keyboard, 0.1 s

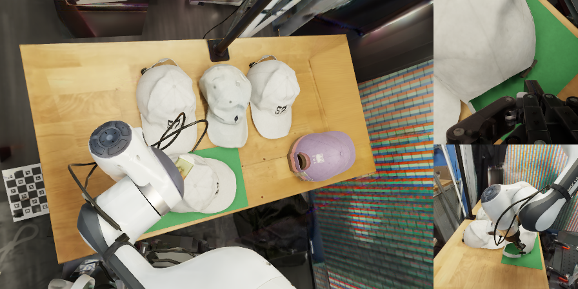R 125 794 -12, 33 91 -24, -57 -1 -82, 0. Camera 886, 37 92 13, 93 -38 0

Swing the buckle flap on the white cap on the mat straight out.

> f5 k1 e3 l2
